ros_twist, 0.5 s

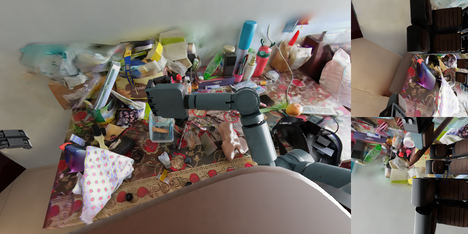R 493 -152 221, 80 -54 -26, -59 -79 -18, 8, tips -71 -82 98, -71 -104 107, -45 -105 99, -14 -81 61, 5 -92 53. L 413 361 213, 25 9 -96, 64 -76 10, 114, tips -78 57 118, -103 184 107, -79 197 103, -12 82 61, 8 92 53. Base. Head -22 49. Camera 58 -22 627, 61 -23 -76, -35 -94 0

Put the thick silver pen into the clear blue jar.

right_twist: {linear: {x: 0.004, y: 0.017, z: -0.033}, angular: {x: 0.00, y: -0.02, z: 0.00}}
right_gripper: {position: 0.006}
right_thumb: {thumb_x: 0.000, thumb_y: 0.000, thumb_z: 0.000}
right_index: {index_x: 0.000, index_y: 0.000, index_z: 0.000}
right_middle: {middle_x: 0.000, middle_y: 0.000, middle_z: 0.000}
right_ring: {ring_x: 0.000, ring_y: 0.000, ring_z: 0.000}
right_little: {little_x: 0.000, little_y: 0.000, little_z: 0.000}
left_twist: {linear: {x: 0.000, y: 0.000, z: 0.000}, angular: {x: 0.00, y: 0.00, z: 0.00}}
left_gripper: {position: 0.116}
left_thumb: {thumb_x: 0.000, thumb_y: 0.000, thumb_z: 0.000}
left_index: {index_x: 0.000, index_y: 0.000, index_z: 0.000}
left_middle: {middle_x: 0.000, middle_y: 0.000, middle_z: 0.000}
left_ring: {ring_x: 0.000, ring_y: 0.000, ring_z: 0.000}
left_little: {little_x: 0.000, little_y: 0.000, little_z: 0.000}
cmd_vel: {linear: {x: 0.000, y: 0.000}, angular: {z: 0.000}}
head: {pan: 0.00, tilt: 0.00}
